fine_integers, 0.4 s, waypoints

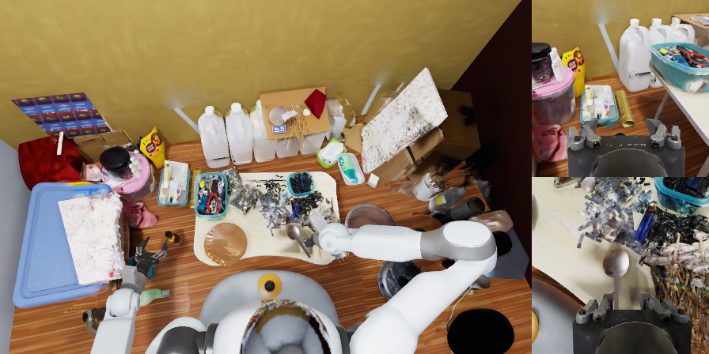R 361 -155 352, 22 14 -96, 52 -85 0, 37. L 370 451 310, 86 -12 -50, -14 -99 0, 75. Camera 46 39 1593, 43 -2 -90, 0 -100 2
36119,-15496,35180,-29261,-8291,-3936,3716,36962,45054,31049,26537,-1864,15306,7451

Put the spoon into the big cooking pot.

35656,-14026,33716,-29284,-8362,-3928,3648,36963,45030,31046,26532,-1863,15324,7547
